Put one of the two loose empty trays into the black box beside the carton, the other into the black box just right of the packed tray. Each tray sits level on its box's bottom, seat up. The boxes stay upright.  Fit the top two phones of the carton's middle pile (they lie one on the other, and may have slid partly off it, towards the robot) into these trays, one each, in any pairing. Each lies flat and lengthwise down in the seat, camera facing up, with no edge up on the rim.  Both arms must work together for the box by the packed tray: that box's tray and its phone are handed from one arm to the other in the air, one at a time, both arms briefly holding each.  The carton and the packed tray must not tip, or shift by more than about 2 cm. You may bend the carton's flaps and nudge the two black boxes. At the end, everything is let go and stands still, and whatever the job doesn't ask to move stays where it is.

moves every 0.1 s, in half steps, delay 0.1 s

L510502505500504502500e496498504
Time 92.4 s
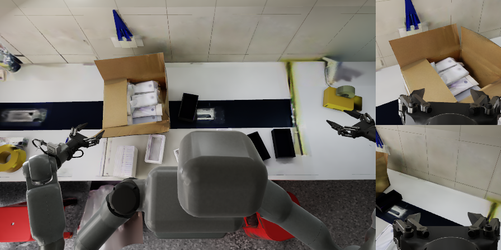C571 R652697329463559572588497548090e634681201 L398732329531555578592502461090e398702188

L537510514503518510500e481492515
L581520523505538518500e464484530
L625532521507558522500e449476547
L656542511510572527500e440472561
L677552488510582527500e438470570
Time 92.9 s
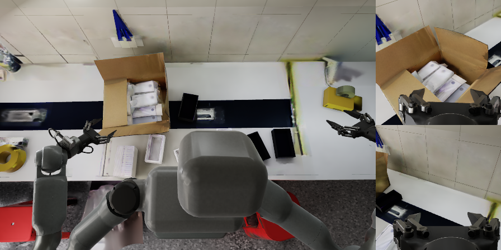C571 R652697329463559572588497548090e634681201 L417736334546556569575518436090e391699194

L689558459511592525500e437468580
L683560429511596521500e441470587
L664560404509594517500e451472585
L637552390507586512500e459476580
L607542390506574508500e470480570
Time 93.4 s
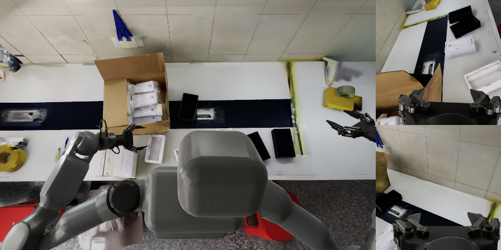C571 R652697329463559572588497548090e634681201 L461751318573563525501536407090e377692214

L574530408504558504500e479486555
L542518440502536502500e488492533
L516508475502514500500e495498512
L504502492
hold
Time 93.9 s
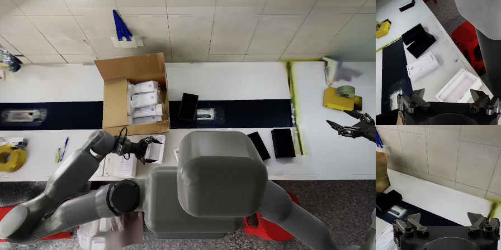C571 R652697329463559572588497548090e634681201 L474756302575566501468538413090e373690224

hold
hold
L500506498500502502500e498500508
L500522496499508510500e490496529
L498546494499514518500e484494559
L494566492500522526500e481490583
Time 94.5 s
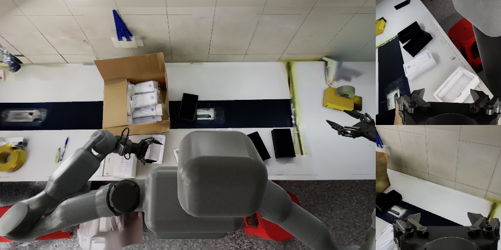C571 R652697329463559572588497548090e634681201 L474760301572569499463537415090e372689229

L488582491502528534500e482488607
L482592497508532541500e486484627
L478594505511536543500e498480640
L475590513517542543500e509478651
L468584526523546543500e525472656
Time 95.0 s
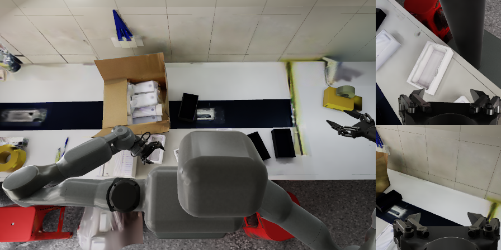C571 R652697329463559572588497548090e634681201 L469783300543590489431525432090e370685258

L472574536528548542500e539472655
L479564547530550538500e555472652
L491550554532552532500e566472642
L501538556533550526500e575472627
L511528555531548520500e578474609
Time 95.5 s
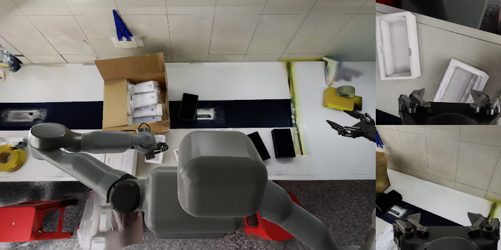C571 R652697329463559572588497548090e634681201 L464800311509599505404510475090e381679295

L517520549529544516500e575478591
L520512539523536511500e566484570
L518506527516526507500e551488549
L511504519510516505500e532492528
L503502510506506502500e513496513
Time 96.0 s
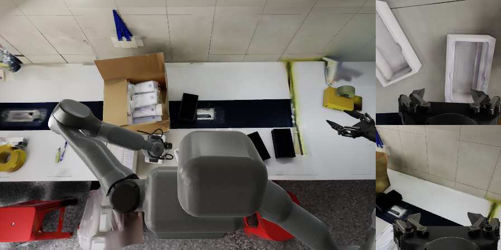C571 R652697329463559572588497548090e634681201 L468804321503597525400501510090e397674314

L500500504
hold
hold
hold
L498512500500500500483
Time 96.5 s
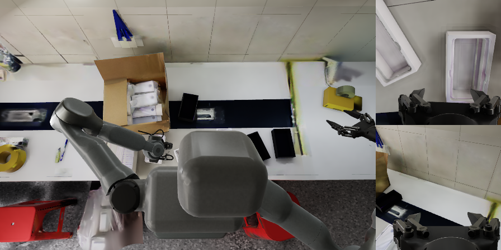C571 R652697329463559572588497548090e634681201 L468804322503597526400501510090e398674315

L496524500500500500483
L494532500500500500487
L494524502
L494524502500500500478
L496528502500500500479
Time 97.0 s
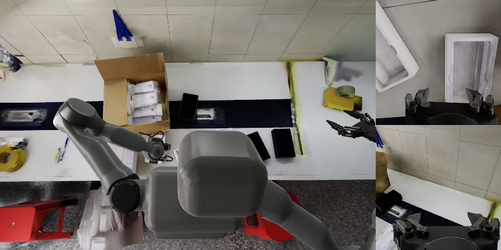C571 R652697329463559572588497548090e634681201 L467809321504597525401501510070e399678316

L496532502500500500485
L496520502
L496520502500498500481
L500524504500498500481
L500518504500500502460
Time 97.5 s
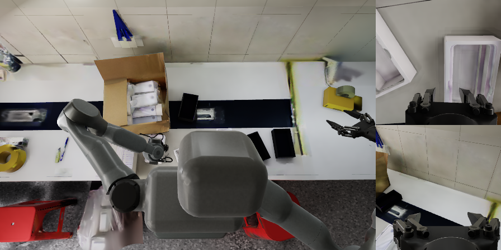C571 R652697329463559572588497548090e634681201 L467815321504597525400501510043e400681317

L500506506502500500463
L500500504502500500473
L500502502500500500493
L498502502500500500493
L498500502500500500493
L502484500498502504493
L506468498496504506493
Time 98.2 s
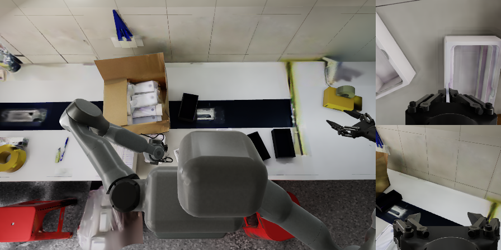C571 R652697329463559572588497548090e634681201 L466816321503597525401500510008e402682319

L547446493491508510493
L577436485487510513493
L603428486491512510493
L599430486494510508493
L597430482494510506493
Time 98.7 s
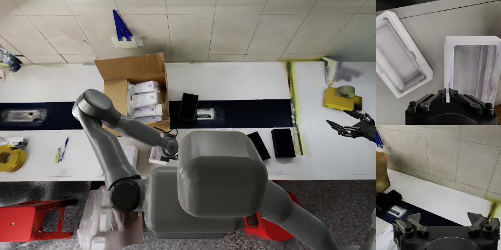C571 R652697329463559572588497548090e634681201 L479803317493598516402491516008e414677327

L597430484496508506493
L560456496
L526484504
hold
hold
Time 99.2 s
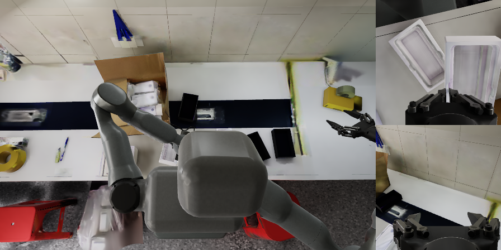C571 R652697329463559572588497548090e634681201 L493793314490599513403488521008e428675333

hold
L505500510502500498493e500500500
L520506535502500496493e502504500
L540514570504500492493e504508502
L556518607509500490493e508514504
L562518636511502491493e512518505
L563518658511502489493e512520505
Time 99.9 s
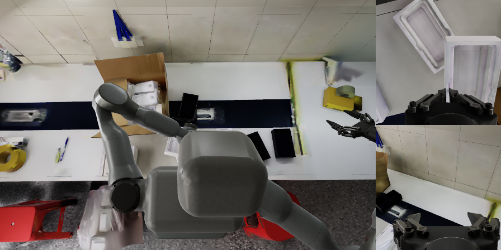C571 R652697329463559572588497548090e634681201 L504796333497598518403493522008e430677333

L554514673509500488493e512520505
L539510681509498490493e514522505
L525504684508496492493e516524505
L508500675508496494493e516524505
L492498664506494496493e514524505
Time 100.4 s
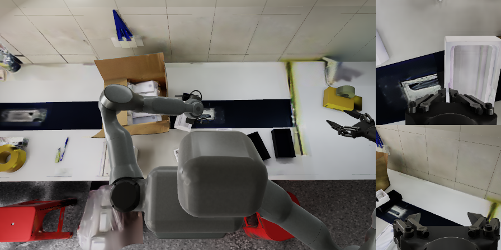C571 R652697329463559572588497548090e634681201 L513798371504597524403499523008e432682334

L478496643502494496493e514522503
L471496622500494498493e512520503
L466496598502494498493e510516503
L476498569500496498493e508512502
L484498539e506508500
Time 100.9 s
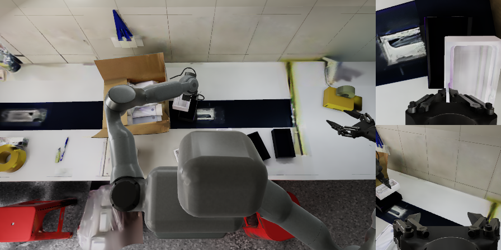C571 R652697329463559572588497548090e634681201 L507798402506597525402501520008e435687335

L495498518e504504500
L502500502
hold
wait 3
L509504490502500504493e506508500
L526514471507502512493e516526503
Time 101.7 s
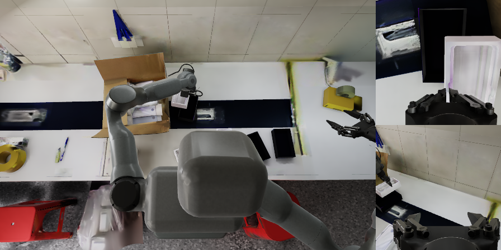C571 R652697329463559572588497548090e634681201 L506798405505597526402500519008e436689335

L549520443513504517493e526544502
L567518422515506517493e532556500
L563506422515504513493e528554498
L545498443510502507493e520536497
L522498473e508516498
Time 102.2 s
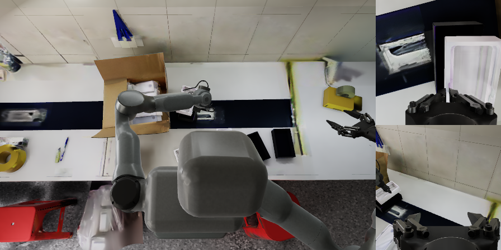C571 R652697329463559572588497548090e634681201 L516800391492592538403483520008e442698335

L504498496
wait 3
L498502500
L498506500
L500510500
L500512500e512480505
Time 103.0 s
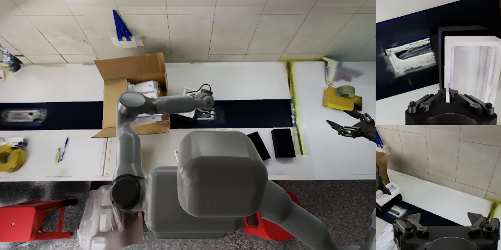C571 R652697329463559572588497548090e634681201 L517801390492592538403483519008e443700335

L500508500e514474507
L498502504
L498506502
L500510500
L502512498
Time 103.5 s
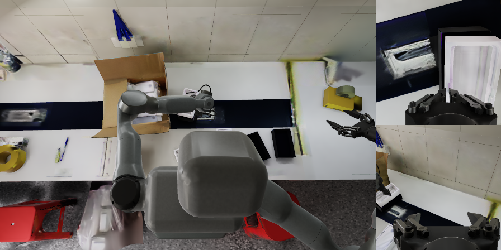C571 R652697329463559572588497548090e634681201 L517803390492592538403483519008e444697336

L502508500e510490503
L500506498496498500493e512486503
L498504498494498502493
L496506498494498502493
L498506496494500502493
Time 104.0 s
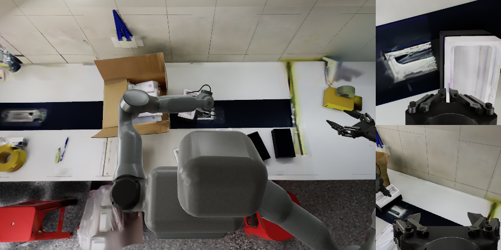C571 R652697329463559572588497548090e634681201 L517805389491593535403484519008e446697336

L500506498492500502493
L506506500492498500493
L508508500490498499493
L504506500494500500493
L502502504495500486493
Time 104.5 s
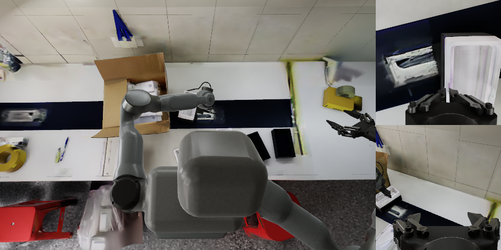C571 R652697329463559572588497548090e634681201 L517806388490595528403485519008e447697336

L502504500494500472493
L492506502495498480493e454488495
L494510496499500490493e486486499
L498512494
L494514496498500498493
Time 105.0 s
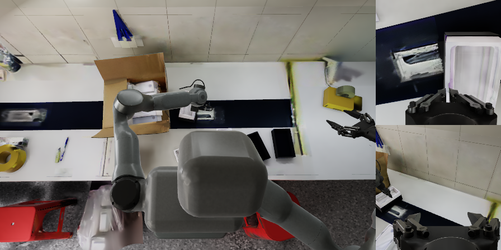C571 R652697329463559572588497548090e634681201 L518807389505596526402500519008e440696335

L494512496
L494514498
L496512500
L500500500
L500500500
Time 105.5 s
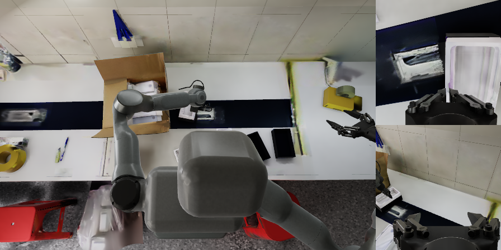C571 R652697329463559572588497548090e634681201 L518808389506596526402501519008e440696335

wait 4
L502498500
L502494500502500500492
L506494500
L508496500
L508498500
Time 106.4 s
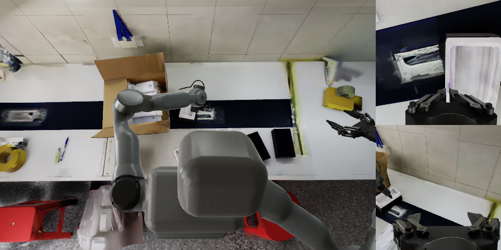C571 R652697329463559572588497548090e634681201 L519808388505596526402500519008e440696335

L502502502500500492492
L500504502499500486492e478490497
L494506502497498490492e482488499
L494508500
L494510500
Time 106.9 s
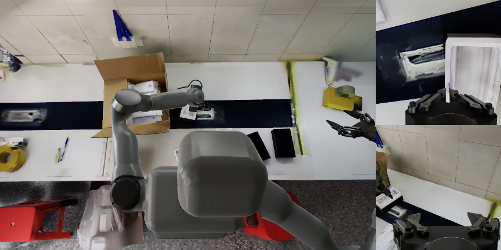C571 R652697329463559572588497548090e634681201 L520808388512596525402507519009e439695335

L496510500
L496512500
L496514500
L500500500
L500500500
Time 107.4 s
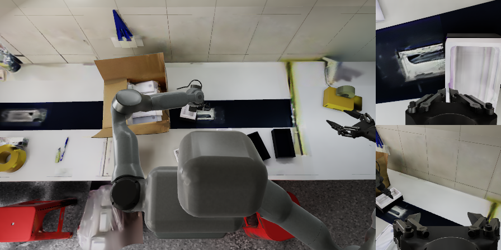C571 R652697329463559572588497548090e634681201 L520809389512596525402507519009e439695335

hold
hold
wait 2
L498498500500500494492
L496494500499500488492
L492494502499500486492
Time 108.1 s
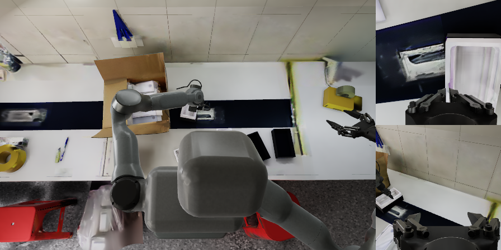C571 R652697329463559572588497548090e634681201 L520809389515596524402511519009e437695335

L494492502499500488492
L498498498500500494492e492488500
L500504500e504486502
L500508500
L500508500
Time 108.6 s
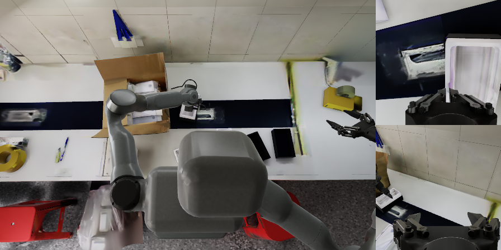C571 R652697329463559572588497548090e634681201 L520809389520595524403516519009e434694334

L500508502
L502510502
L502510502
L500508502e510492503
L500508502e510490503
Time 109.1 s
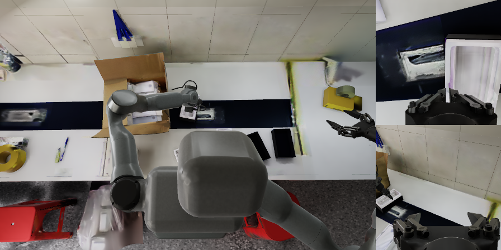C571 R652697329463559572588497548090e634681201 L520811389520595524403516519009e435695334

L500506504
L500508504
L500508502
L500506502
hold
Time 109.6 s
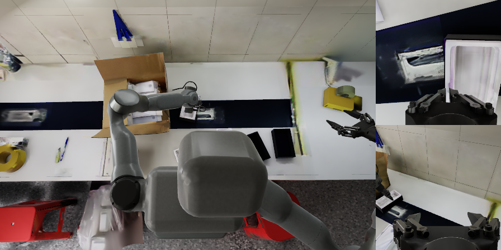C571 R652697329463559572588497548090e634681201 L520813389520595524403516519009e436694335

hold
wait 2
L500500500500500500516
L500500500500500500516
L500500500500500500514
L500500500500500500505
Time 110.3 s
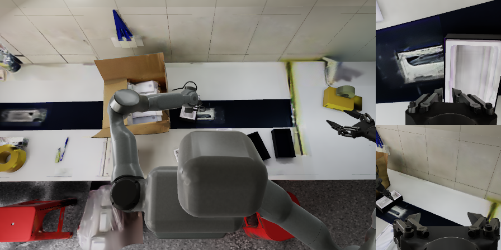C571 R652697329463559572588497548090e634681201 L520813389520595524403516519021e436694335

hold
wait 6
L500478492500498498500
L501456484498496498500
L503436452498490498521
L506430424498484496521
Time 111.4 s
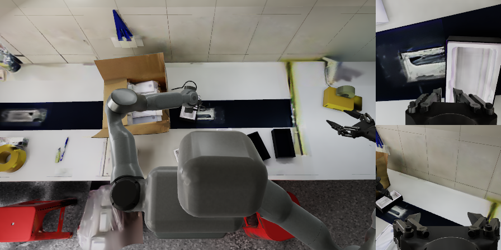C571 R652697329463559572588497548090e634681201 L519808387520595524403516516027e434691334

L512434401494486494516
L510432400494486494500
L508430402496484494500
L510432402496486494500
L508458438498494496500
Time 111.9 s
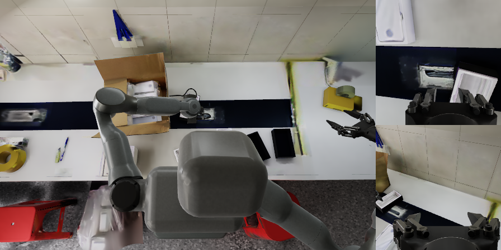C571 R652697329463559572588497548090e634681201 L520792365519595525402520499045e425685332

L503484476
L496498498
hold
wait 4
L482518467490496501500e490504495
L439560384468484504500e465516484
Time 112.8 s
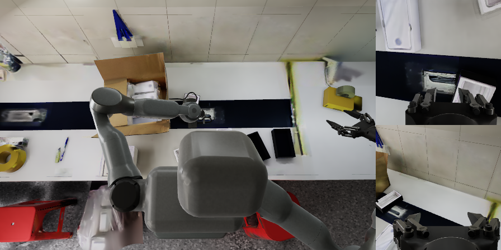C571 R652697329463559572588497548090e634681201 L521788359520595524402522497045e422684331

L391594285441470509500e438530470
L370590218427466512500e424538459
L386554223431470514500e428534458
L428522301453480509500e454524469
L473504412480492503500e481510487
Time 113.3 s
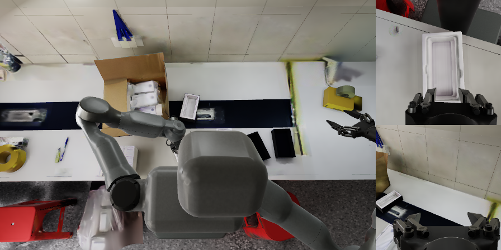C571 R652697329463559572588497548090e634681201 L496804305511597479406503465045e409689324

L495500480
hold
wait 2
L500512498500500500494
L498524498500500500494
L496532496
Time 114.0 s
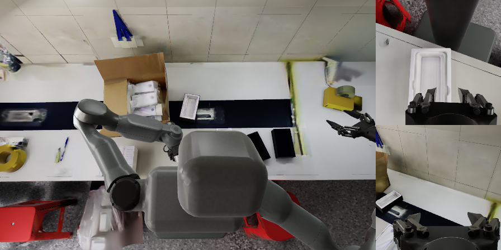C571 R652697329463559572588497548090e634681201 L493806298511596474407501463041e407691322

L496532496e521496515
L496526496e523488517
L494526502500502502495
L498528502500500502495
L500530500
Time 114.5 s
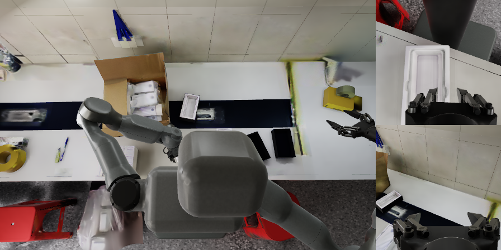C571 R652697329463559572588497548090e634681201 L493813298511596474407501463037e410691324

L500520500500500500464e515498511
L500508500500500500465e514490509
L498500504502502500475
L500500502502500500493
L500500500500500500493
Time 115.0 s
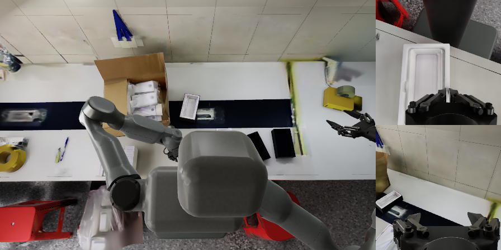C571 R652697329463559572588497548090e634681201 L493816298511596474407501463008e412691325

L500502500500500500493
L500482502
L502464502
L512444527502496508493
L521434549503490516493e539454522
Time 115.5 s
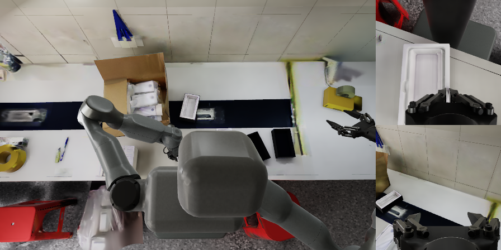C571 R652697329463559572588497548090e634681201 L492810299508596473408498462008e414687326

L532432572507490516493
L530436576507490516493
L532440576505488516493
L533442578505488516493
L521466553504494508493
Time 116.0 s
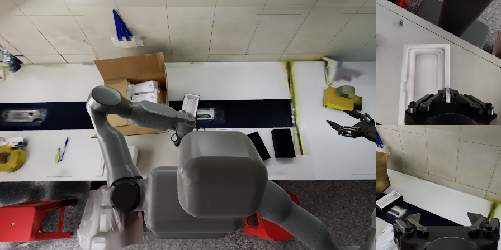C571 R652697329463559572588497548090e634681201 L498796313497597476412486454008e423679331

L511488525
hold
hold
hold
L509478559514488507493e522468503
L529416680541462516493e570400504
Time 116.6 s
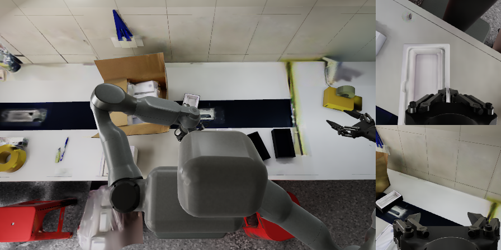C571 R652697329463559572588497548090e634681201 L501792320494598479414484451008e428674332

L554342768565444518493e607346492
L539382685546464509493e569394488
L526414610530478504493e545434485
L507464545512488503493e524470493
L510474529508496500493
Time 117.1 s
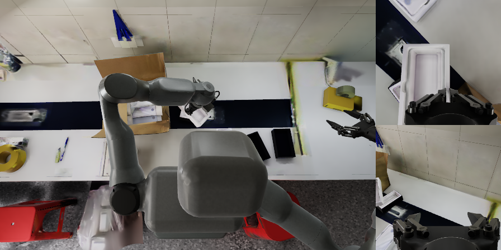C571 R652697329463559572588497548090e634681201 L509767361487599510435499424008e443653331

hold
hold
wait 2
R498504508e502500504
R486514527500498500500e509502513
R467528554500494500500e518504527
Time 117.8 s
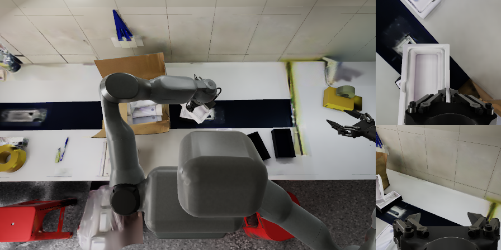C571 R652698330463559572588497547090e634682202 L509767361487599510435499424008e445651331

R445542581500490502500e527508544
R424554600502488502500e535510556
R401564614502486502500e538512568
R377572621500482502500e541512583
R353578622498480502500e540512597
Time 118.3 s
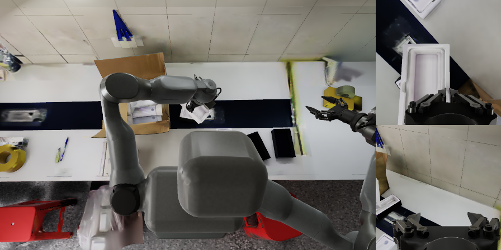C571 R638710353459558570585497553090e641683214 L509767361487599510435499424008e445651331

R331582614498480502500e538510604
R310586599498480502500e532510608
R297588580496480502500e525508614
R290588558494480500500e519508619
R292588536492480500500e511506619
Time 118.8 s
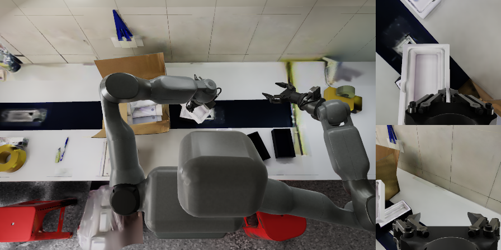C571 R598731378450559564578498563090e649686239 L509767361487599510435499424008e445651331

R297586512492482498500e503502618
R308582491492484496500e497500612
R323582470490482495500e490500606
R346576457490484493500e486498599
R370562454492488492500e483496587
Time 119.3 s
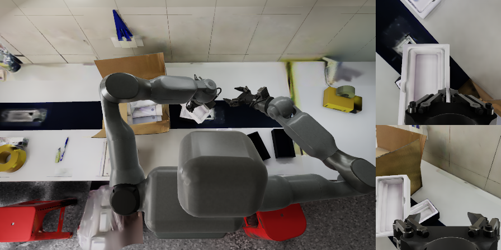C571 R555751380446564554571500571090e649686265 L509767361487599510435499424008e445651331

R391552449492488494500e482496575
R417544455494490494500e482496561
R442532465496492494500e485496545
R463518476498494496500e490498527
R483506489e495498512
